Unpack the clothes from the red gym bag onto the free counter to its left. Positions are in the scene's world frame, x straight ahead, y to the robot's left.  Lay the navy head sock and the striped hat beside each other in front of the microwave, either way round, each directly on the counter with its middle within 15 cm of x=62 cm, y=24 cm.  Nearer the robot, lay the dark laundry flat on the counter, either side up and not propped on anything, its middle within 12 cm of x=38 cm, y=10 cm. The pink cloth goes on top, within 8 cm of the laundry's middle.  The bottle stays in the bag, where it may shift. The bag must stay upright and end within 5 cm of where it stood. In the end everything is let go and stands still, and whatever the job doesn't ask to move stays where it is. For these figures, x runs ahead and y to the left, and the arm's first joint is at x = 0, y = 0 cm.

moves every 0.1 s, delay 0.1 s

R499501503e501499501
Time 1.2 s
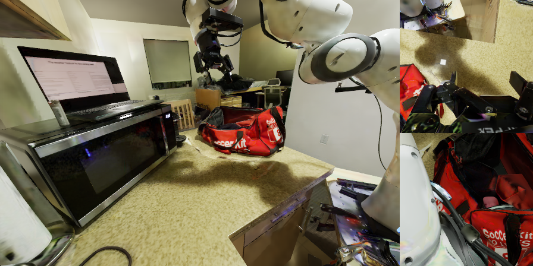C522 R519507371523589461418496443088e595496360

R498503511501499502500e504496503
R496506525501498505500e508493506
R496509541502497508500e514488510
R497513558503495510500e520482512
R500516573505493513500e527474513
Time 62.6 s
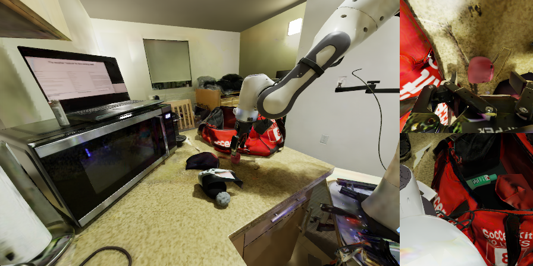C522 R542586393486599507436496423088e638460341

R500436514497497498500
R494434525496495496500
R487437538494494495500
R480441548493494495500
R477447555493493494500
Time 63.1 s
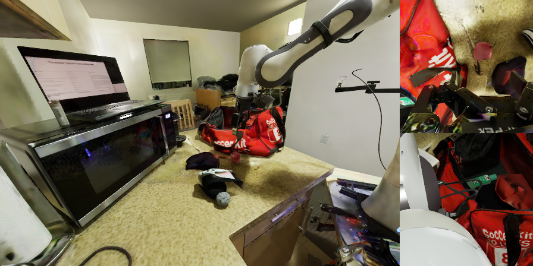C522 R543562400489599507437499423088e645457336

R473452559493493494500
R479460565493492493500
R485466570493492492500
R500478574493492492500
R512487576493492492500
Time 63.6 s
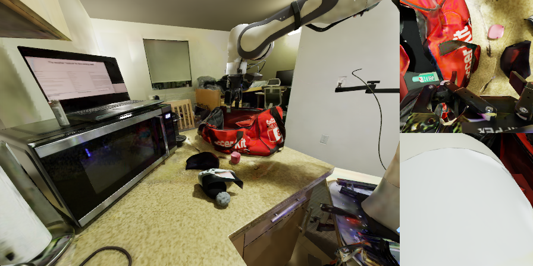C522 R541542420496600503440500420088e638460345

R523497574493492493500
R530502572494492493500
R533504569494492494500
R534504566494492494500
R530504560494492495500
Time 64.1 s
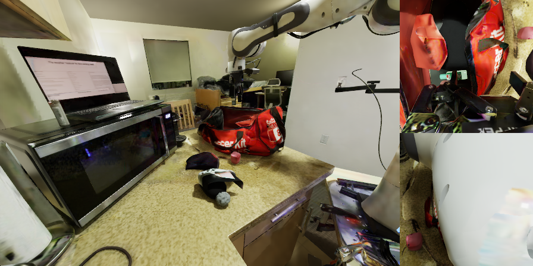C522 R554539445506600499444502417088e632466359

R526504555494493496500
R513505538495494498500
R502506524496494499500
R495506513497495500500
R493506507497495500500
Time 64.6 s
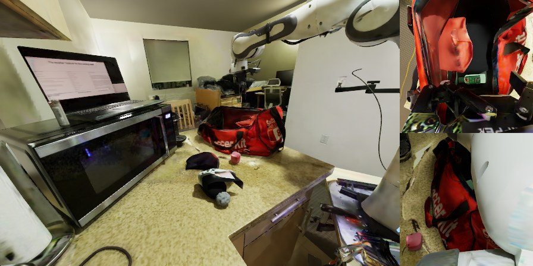C522 R564538460510599496446502416088e630472368

R494505505497495500500
R494505504497495500500
R494505504497496500500
R495503504
R497501504
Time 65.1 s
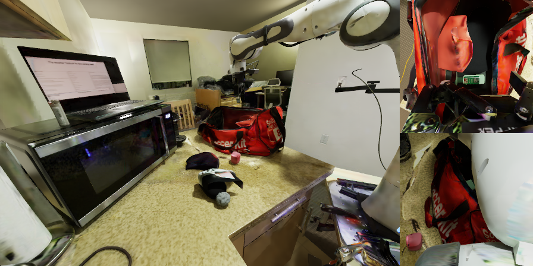C522 R562540461511599494449500414088e628474370

R499498502
R500497501
R501497499
R501499498
R501500498
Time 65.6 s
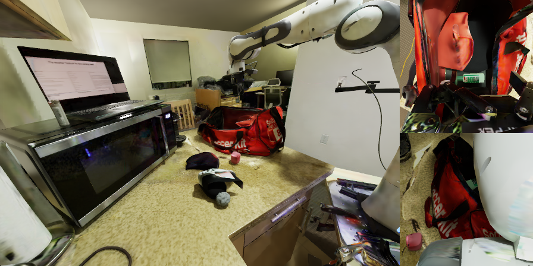C522 R562540462511599494450500414088e628475372

R501501498
R501501498
R501501498
R501501498
R501501498
R501501498
R501501498
R501500498
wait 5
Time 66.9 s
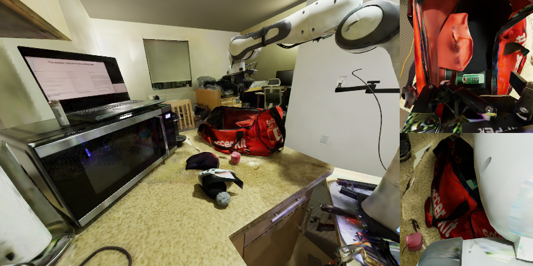C522 R562540462511599493450500414088e628475372

hold
hold
hold
hold
hold
R504515499501501500460
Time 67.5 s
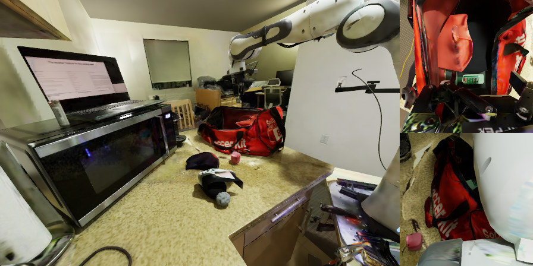C522 R562540461511599493450500414088e628474371

R510528497501501501460
R516540495501501500460
R515532494500501500470
R516533493500500500480
R516533493501500500491
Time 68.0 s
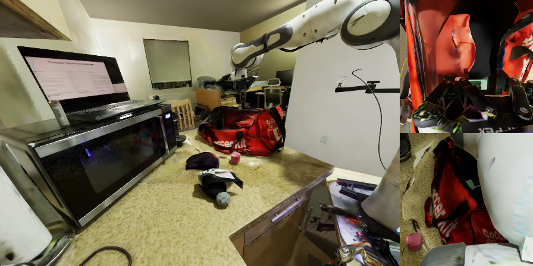C522 R566551461511599493449500414044e630472370

R518537492
R515528493
R515531494
R514533496
R515539497
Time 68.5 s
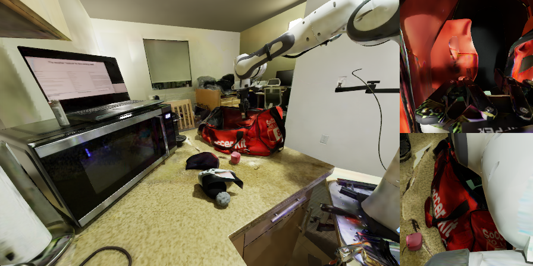C522 R570563458511599493448500414044e632471368

R512530498
R510532499
R507534501
R505540502
R504532504
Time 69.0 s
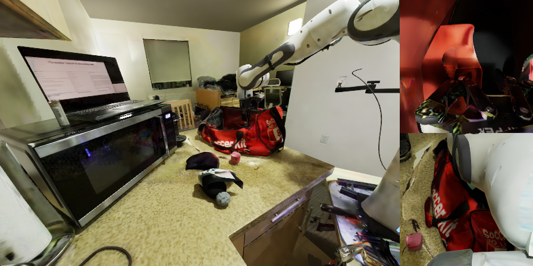C522 R574577456511599493448500415044e633471368

R502527506
R500522508
R499521509
R499522509
R499523510
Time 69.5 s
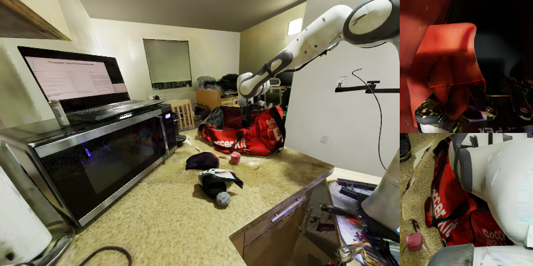C522 R575587455510599493448499415044e632472370

R500524510
R500524510
R500526510
R500526510
R500525510
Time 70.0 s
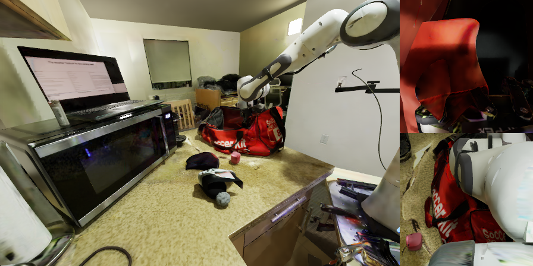C522 R575590455510599493448499414044e631473372

R489524520500495499500
R478524530500491499500
R468524540500487499500
R461524546500485498500
R458525547500485498500
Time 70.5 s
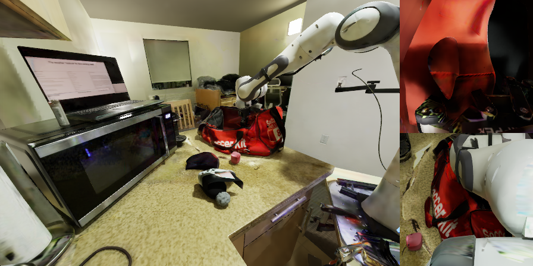C522 R570590461509600495455500411044e628477375

R456525548500485497500
R458525546499488497500
R462526542499491497500
R466527538499493498500
R475527529499495498500
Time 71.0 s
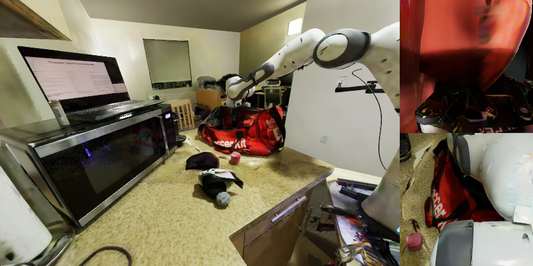C522 R558590473509599496466500406044e622488383

R479526525500496498500
R482525524500496497500
R483525523500496497500
R483526523501496498500
R483526522502496498500
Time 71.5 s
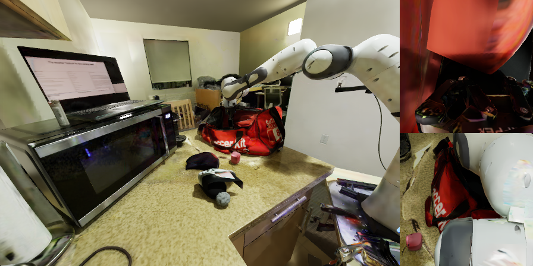C522 R554590477510599495468498405044e618497387

R484526520502496498500
R484526519501496498500
R485526518501496498500
R487526516502497498500
R488526514502497498500
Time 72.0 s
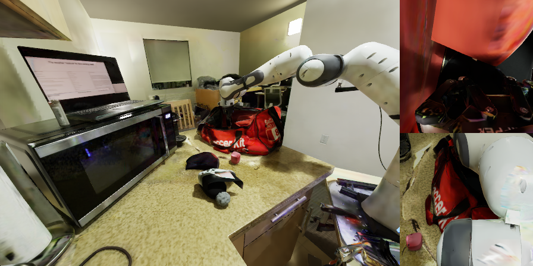C522 R551590481510599495469498405044e616502390

R491526511502497498500
R492525510502497498500
R493525509501497498500
R493525508501497498500
R493525508501497498500
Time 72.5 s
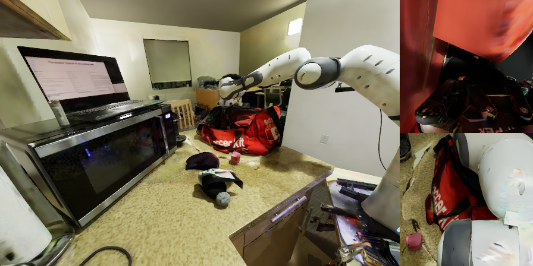C522 R550590481510599495469498405044e616504390

R494525507501497498500
R494525507501497498500
R497504503501497498540
R499483499501497498540
R500476493503503496540
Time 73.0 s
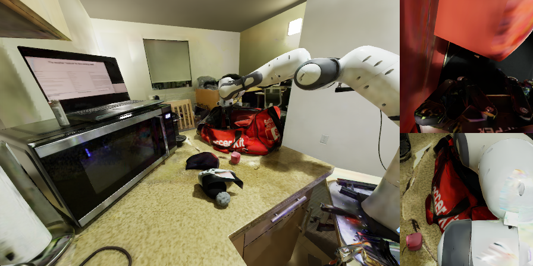C522 R550590482509599495469499405052e615504390

R500471488504508494531
R501472481505515492521
R502477478505520490511
R504481476506522489500
R505483476507523489500
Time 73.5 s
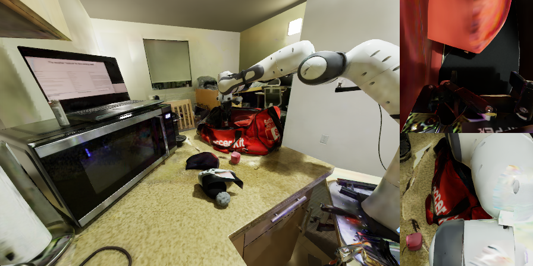C522 R547580477512599498454504411088e615499386

R506484477507524489500
R506483476507524489500
R506482477507525489500
R506482477507524489500
R506487484506517490500
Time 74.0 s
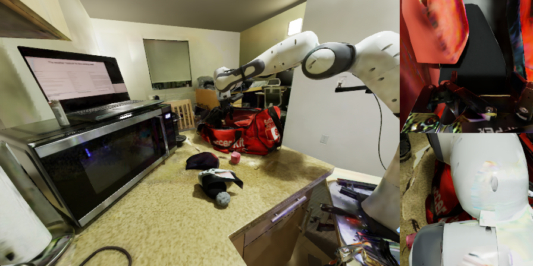C522 R546574470518598500432513427088e613494381

R507492490504510492500
R507496496503506494500
R508499498502504495500
R508499499502502495500
R506499498502502495500
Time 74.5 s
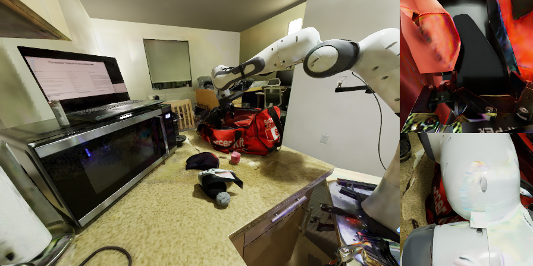C522 R547572468522597500425517436088e612493379

R504498497502501496500
R501498498
R500499498
R501499500
hold
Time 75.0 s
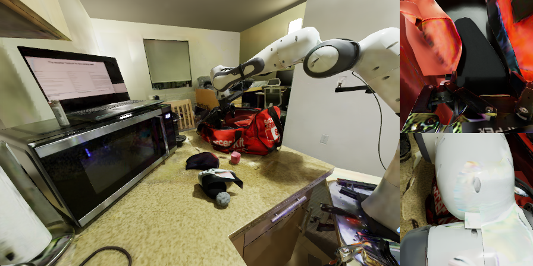C522 R548572467526596502425521437088e611492378

hold
hold
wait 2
R514503496496494502500
R528506493493489503500
R528505494493489504500
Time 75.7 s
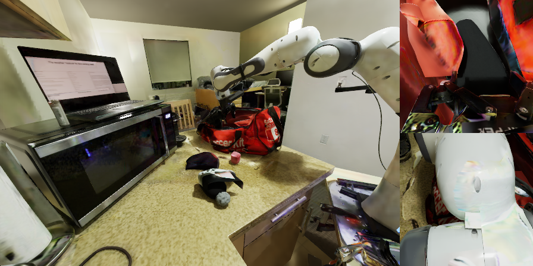C522 R550572467527596501427521436088e612491378

R533506493491487506500
R534507489490484508500
R525506488491486508500
R527507487490485508500
R529507486490484509500
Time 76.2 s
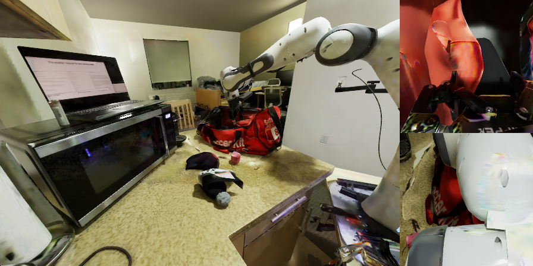C522 R564574465526596495437513424088e619483376

R522506488492487508500
R523512488493489508500
R522518486493490508500
R521527484495492508500
R520534483497495507500
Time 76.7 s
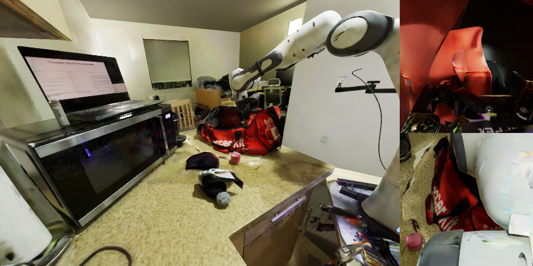C522 R577579461524596489447503415088e626478374

R512527487498497507500
R504525491499497505500
R497524496499498503500
R493526501501498504500
R490529505502498506500
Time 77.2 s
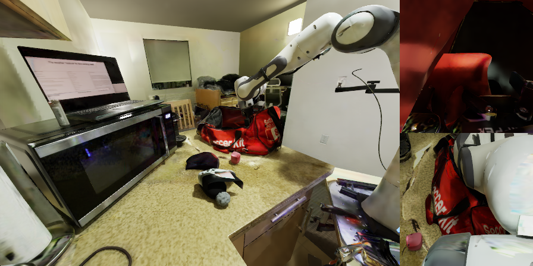C522 R583590456523596487449500414088e628476373

R490524507502499505500
R488524509504499510500
R486522512506499514500
R486521511507499516500
R490513508505499513500
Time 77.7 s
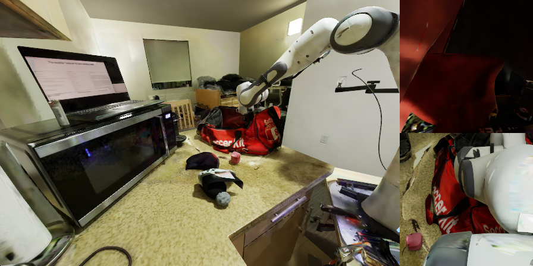C522 R582599457517598492450501414088e628476374

R489506507503499510500
R487500508502499508500
R484498509502499507500
R484499510502499507500
R484501511502499507500
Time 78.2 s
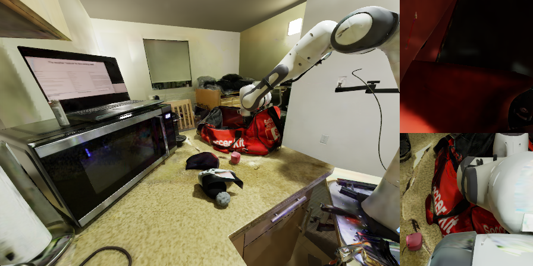C522 R580602458511599495450501414088e629476374

R484502511502499507500
R486503510501499506500
R488503510501499505500
R489503509501499505500
R490503509500499505500
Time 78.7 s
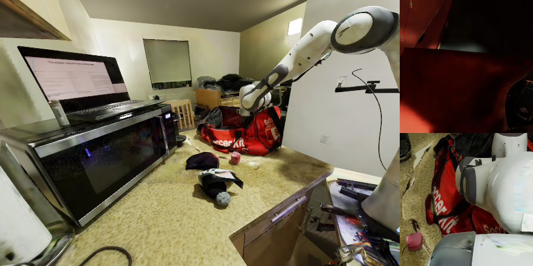C522 R578602458509600497450502413088e629476374

R490503509500500505500
R490502509500500505500
R492502509500499504500
R494502507
R495501507
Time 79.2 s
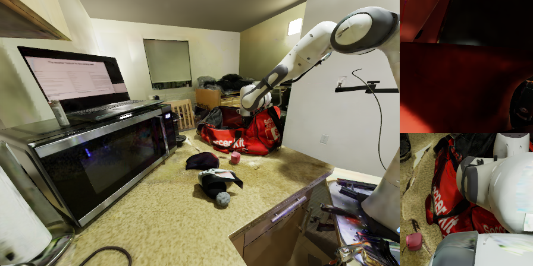C522 R577603459505600497450500413088e629476375

R496501506
R497500506
R498500505
R499499503
hold
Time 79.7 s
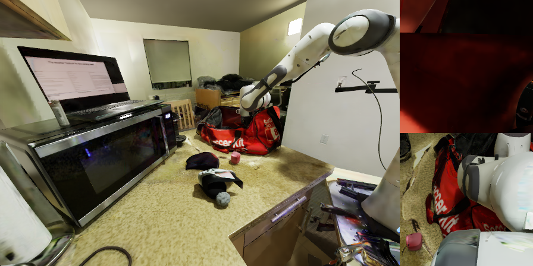C522 R575603461504600497451500413088e629477376

hold
R501499500500501500475
R501499499500501500475
R501499499500500499478
R502499497500500499481
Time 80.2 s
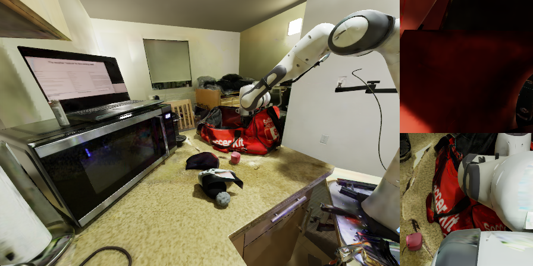C522 R575603461504600498451500413082e629477376

R502499497500500499481
R502499497500500499482
R502498497
R502499497
R502499497
R502499497
R502490497498501495490
R501482497496502491490
R500474497494502487490
R498470500494503485490
R498471502494503484490
